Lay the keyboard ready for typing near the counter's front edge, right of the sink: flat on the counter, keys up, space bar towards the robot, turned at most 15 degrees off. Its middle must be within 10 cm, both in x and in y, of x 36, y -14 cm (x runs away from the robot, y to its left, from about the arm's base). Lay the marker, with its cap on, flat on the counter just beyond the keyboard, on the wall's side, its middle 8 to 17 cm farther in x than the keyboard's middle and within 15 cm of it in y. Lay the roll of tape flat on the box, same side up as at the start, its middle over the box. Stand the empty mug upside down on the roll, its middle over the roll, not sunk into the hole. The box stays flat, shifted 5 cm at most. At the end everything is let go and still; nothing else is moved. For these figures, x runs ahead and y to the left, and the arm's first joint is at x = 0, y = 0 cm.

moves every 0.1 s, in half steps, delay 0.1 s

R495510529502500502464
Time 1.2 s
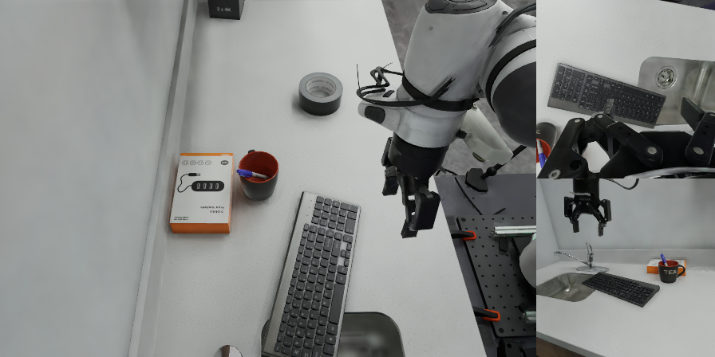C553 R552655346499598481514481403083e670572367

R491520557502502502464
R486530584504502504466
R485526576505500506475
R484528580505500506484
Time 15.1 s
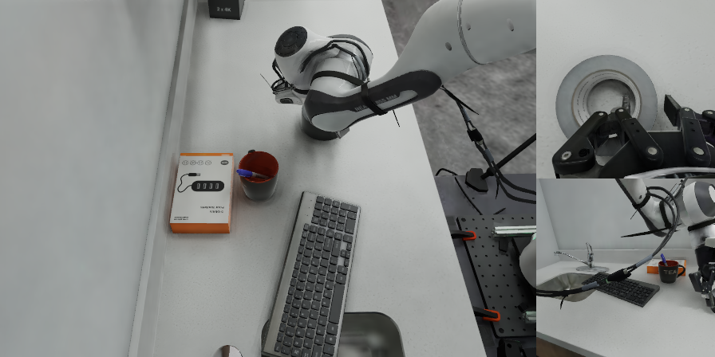C553 R542708445536591521554498416045e608592376

R500508498503500506460
R502508496502500504465
R503508494500500504474
R503508494500500504476
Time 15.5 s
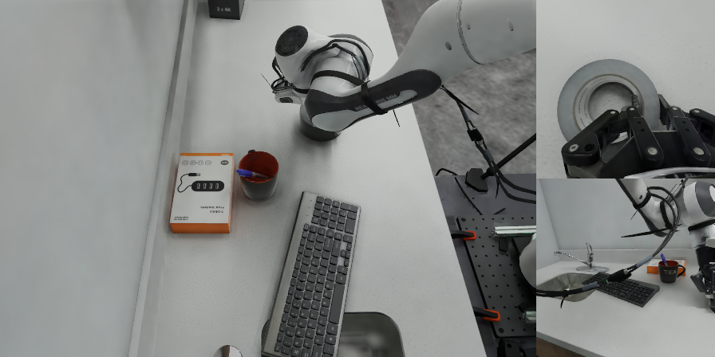C553 R541708445535591521554499416025e608592376

R503508494500500502476
R503508494500500502476
R503508494
R503508494
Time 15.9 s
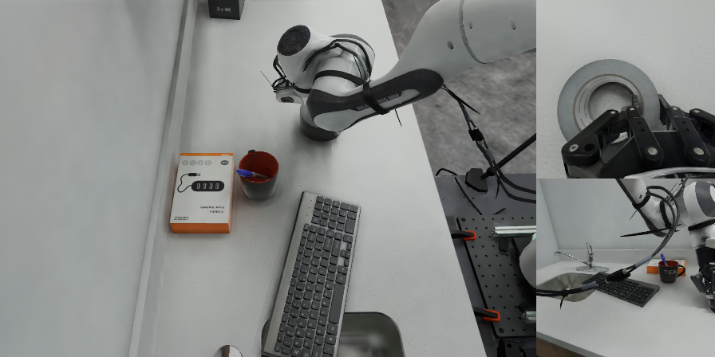C553 R541708445534592521554499416025e609592376

R503508494
R503508494
R503504494
R503500494
R503472494
R503444494
R503416494
R506390495
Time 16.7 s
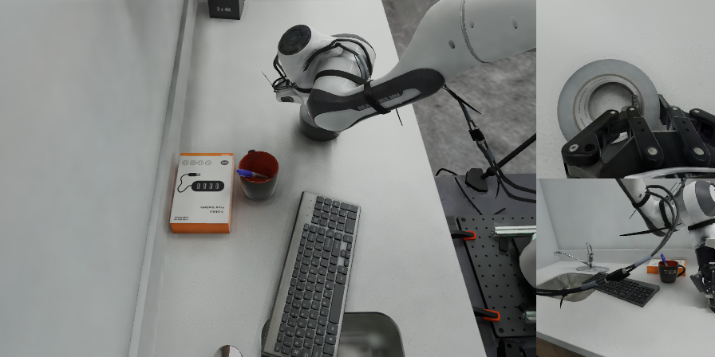C553 R541707445533592521555500416025e610591376

R508402499
R506422503
R507448507504498496490
R509464509503498494490
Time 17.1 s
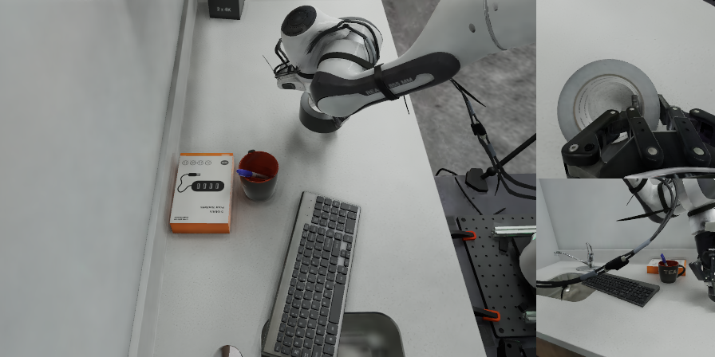C553 R541698443531593520553500416025e614588375

R509472509505498491490
R509472509505498491490
R505472510503498494490
R501476508
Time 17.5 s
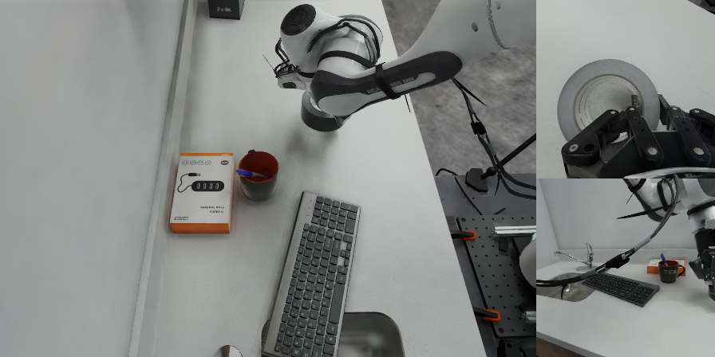C553 R542697444533592521554499416025e614587375

R499484508
R501492506
R500498504
hold
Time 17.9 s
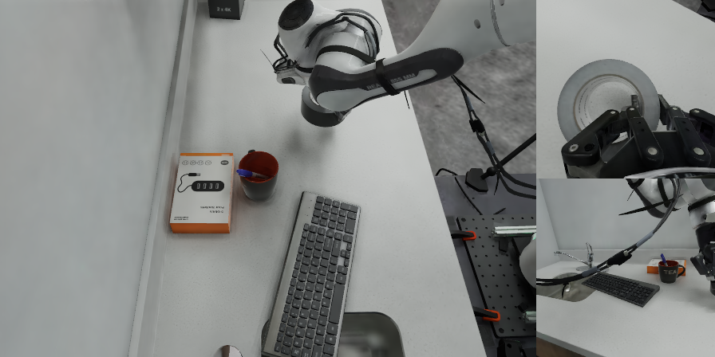C553 R541694445534592521554500416025e615587375

hold
R500504500
R500504500
R500504500
R500504500
R500504500
R500504500
R500504500
R474498497496484502490
R445490493492468505490
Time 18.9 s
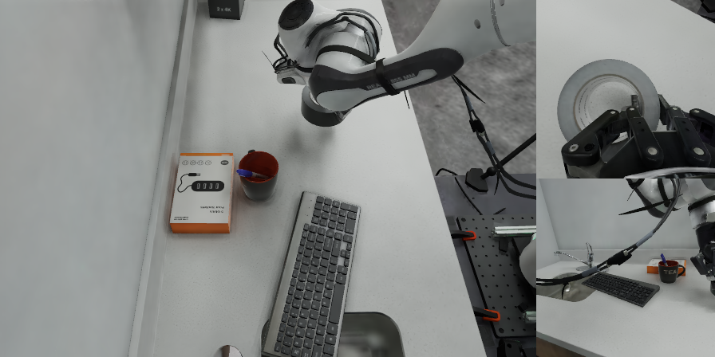C553 R541694445534591522555499416025e615587375

R419484490489456507490
R399480490487450511490
R390482488487448511490
R386484489487448511490
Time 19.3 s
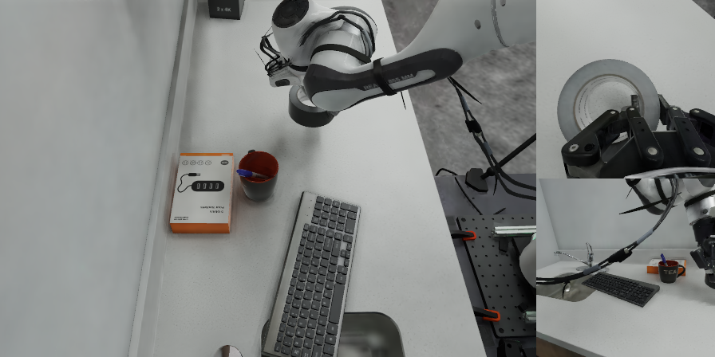C553 R533691443529593524572496430025e614588375

R387488491485448511490
R387488491485448511490
R385490493487448511490
R385488491487448513490
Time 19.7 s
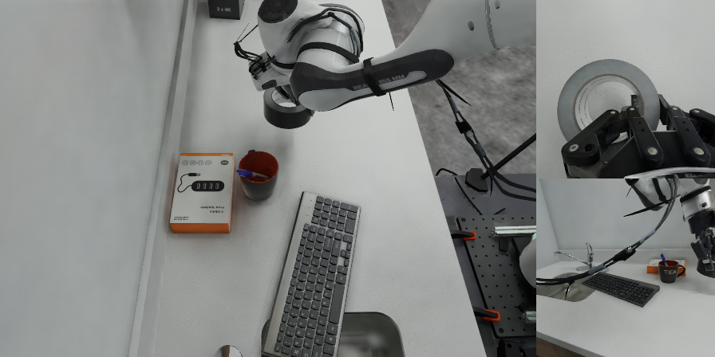C553 R520687441520594526588495453025e611590375

R384492487489446513490
R384494483489446513490
R385498477491446511490
R385500473491446511490
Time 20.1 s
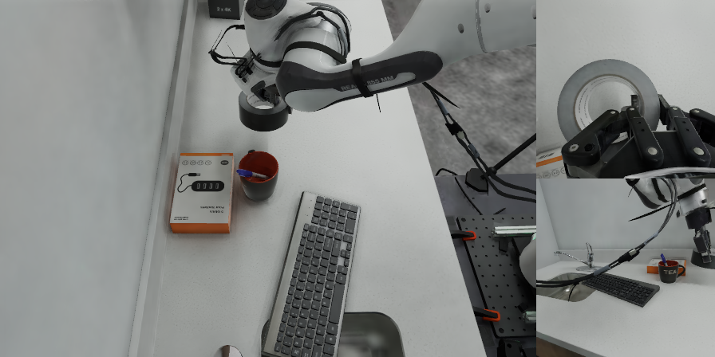C553 R506685439510596528598496480025e608593376

R386504469493446513490
R386504467493446513490
R390506462495446513490
R392504458497446512490
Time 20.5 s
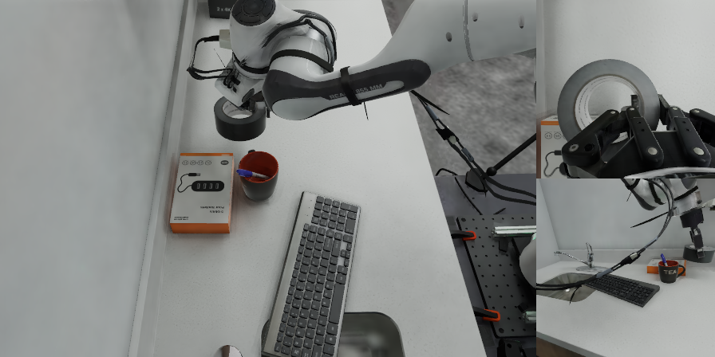C553 R493684434500596528600497508025e604596376

R397506452499446512490
R405506449501446512490
R416510442503446512490
R426514439505446512490
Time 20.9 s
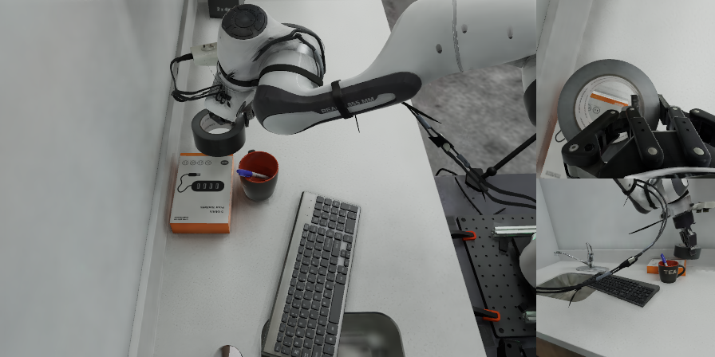C553 R481685426490596528594500535025e601599375

R442516437507450509490
R456520440507456509490
R469520445507462509490
R480514462505474508490
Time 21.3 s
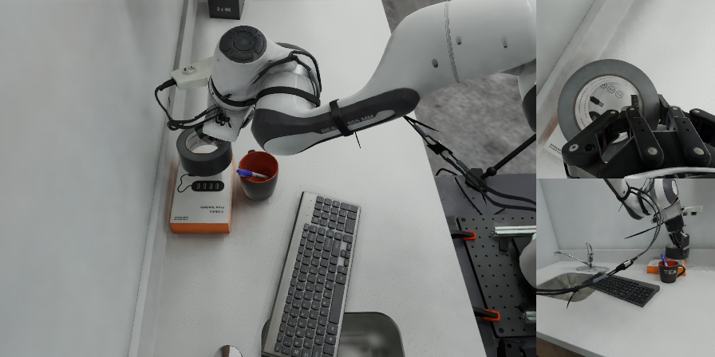C553 R473688417481594528582500558025e600600374

R487510467503480508490
R489506469501482508490
R489504471501482508490
R493502471501484506490
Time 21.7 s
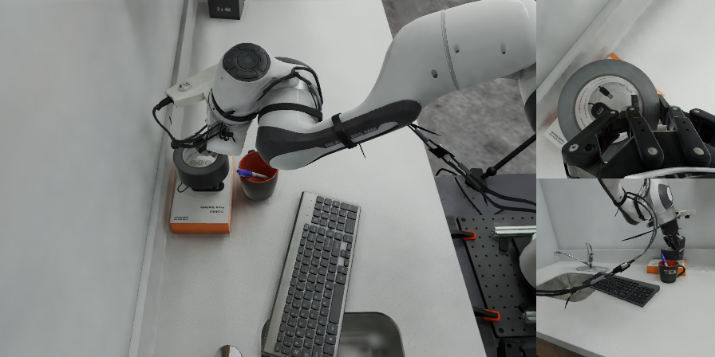C553 R470690412477593529575498566025e600600373

R493500471501486506490
R495500470499488506490
R495500470499488508490
R496500474499488508490
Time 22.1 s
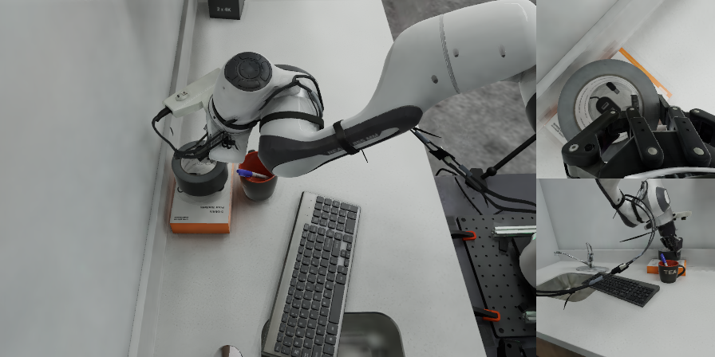C553 R469691409475592529570497571025e600600372

R498496480499490506490
R500494484497494506490
R501492488497496506490
R501490490497498506490
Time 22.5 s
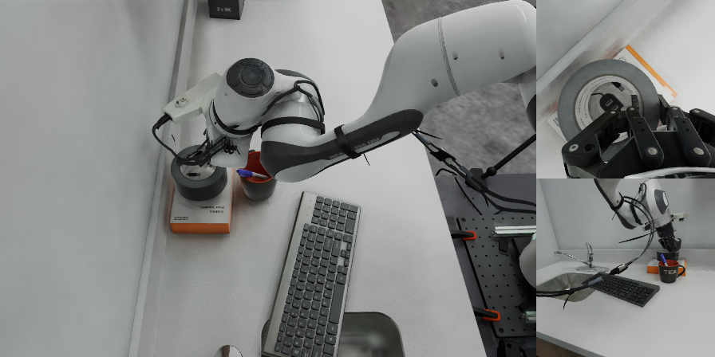C553 R469692408473592529567497574025e600600372

R503490490497498506490
R503490490497500506490
R505492491496500504490
R506494495
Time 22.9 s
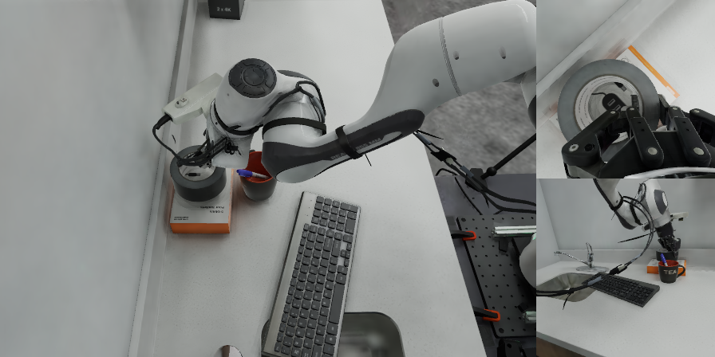C553 R468692407471592528567498575025e600599372

R504496500
hold
hold
hold
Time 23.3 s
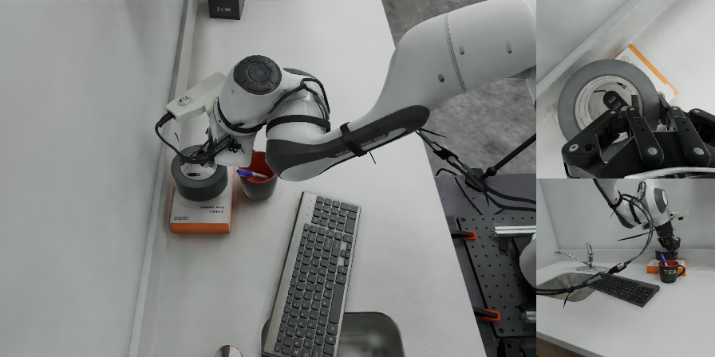C553 R469691407471592527566499575025e601598373

R498502498
hold
hold
hold
hold
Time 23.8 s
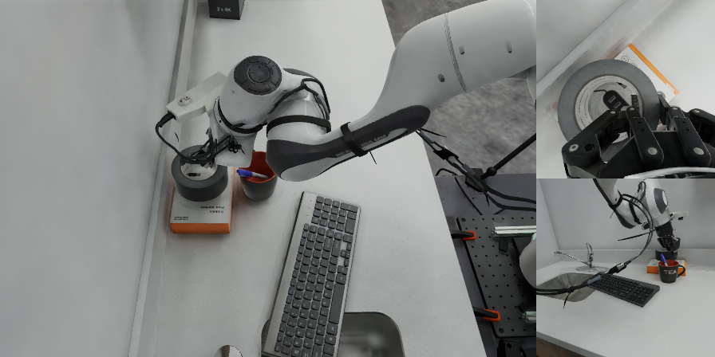C553 R469691406471592527567500574025e601598373

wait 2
R500514500
R500522500
R502528500
R500530500
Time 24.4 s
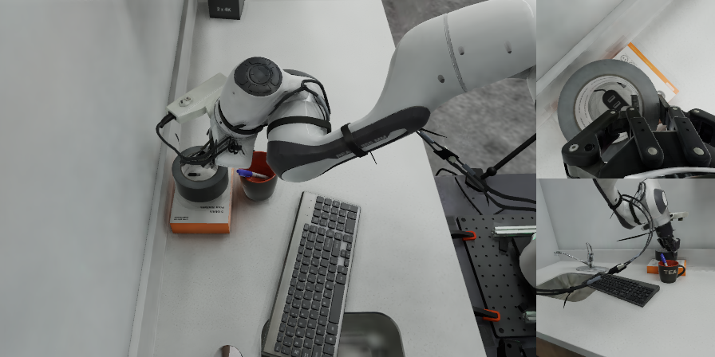C553 R470692406471592527567499574025e601598373

R500530500
R498528502
R496526502
R496526504
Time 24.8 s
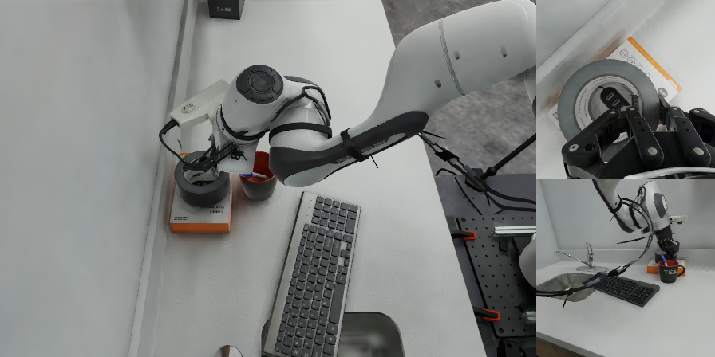C553 R470695406471592527567499574025e601599373

R496520504
R496514504
R495508507
R495506507
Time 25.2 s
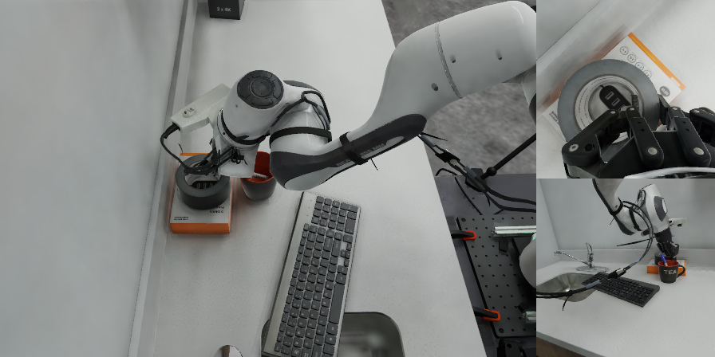C553 R470698405471592527567500574025e600599373

R495504507
R495504507
R497504506
R496504504
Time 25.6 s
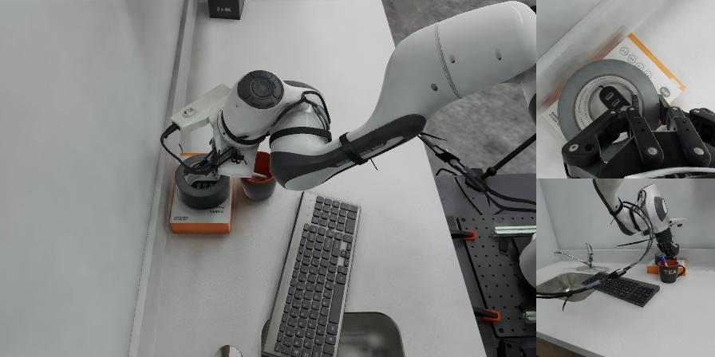C553 R470698406471592527567500574025e600599373

R496504502
R498504502
R498504502
R498504502
R498504502
R498504502
R498504502
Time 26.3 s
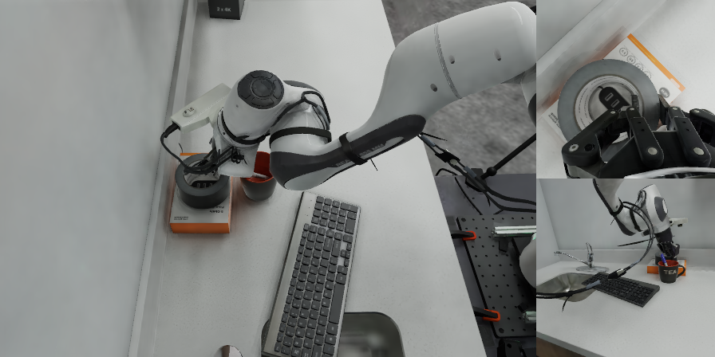C553 R470698406470592527567500574025e600600373

R498504500
R498504500
R498504500
R500504498
R500504498500500500522
R500504498498500500522
R500504498498500500522
